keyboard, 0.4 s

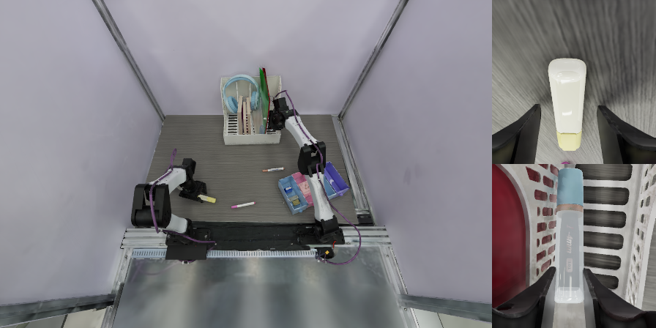R 119 882 758, -22 78 59, 97 23 6, 22. L -254 950 365, 0 100 -2, 26 2 96, 45. Camera 966, -3 86 50, 100 3 0

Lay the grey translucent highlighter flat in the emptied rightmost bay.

R> d1 f1 x22
